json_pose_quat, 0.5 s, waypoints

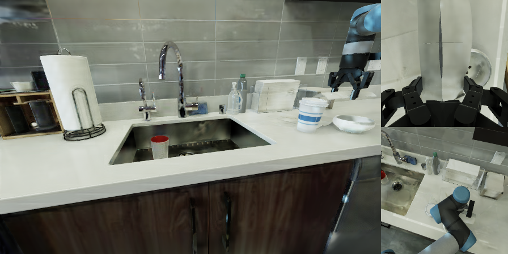R 405 -328 130, 1 0 -100, -95 31 -1, 64. Camera 135 530 239, 84 -43 -33, -47 -88 -4
{"arm": {"position": [0.405, -0.328, 0.130], "rotation": [0.002, -0.587, 0.810, -0.005], "gripper": 0.064}}

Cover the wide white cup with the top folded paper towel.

{"arm": {"position": [0.346, -0.302, 0.062], "rotation": [-0.001, -0.586, 0.810, 0.000]}}
